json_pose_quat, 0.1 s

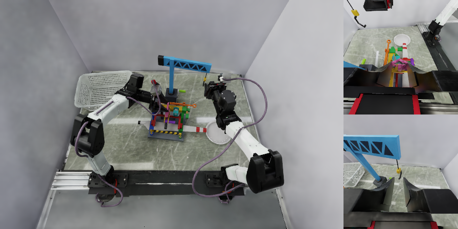R 422 -212 286, 99 16 -1, 16 -98 -9, 28. L 328 4 220, -13 -97 -21, -99 13 1, 45. Camera -150 -2 952, 50 -2 -86, 0 -100 2
{"right": {"position": [0.422, -0.212, 0.286], "rotation": [0.089, -0.709, -0.022, -0.699], "gripper": 0.028}, "left": {"position": [0.328, 0.004, 0.220], "rotation": [0.474, 0.517, -0.583, 0.411], "gripper": 0.045}}

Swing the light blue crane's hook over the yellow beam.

{"right": {"position": [0.428, -0.205, 0.295], "rotation": [0.078, -0.705, -0.057, -0.702], "gripper": 0.029}, "left": {"gripper": 0.000}}
